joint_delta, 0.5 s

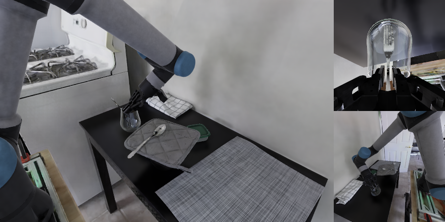R joints -181 -62 98 -83 -73 17, 435 195 107, -65 30 -69, -42 -91 0, 15. Camera 114 -427 527, 56 64 -53, 76 -65 1

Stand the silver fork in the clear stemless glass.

R494498464539496495509
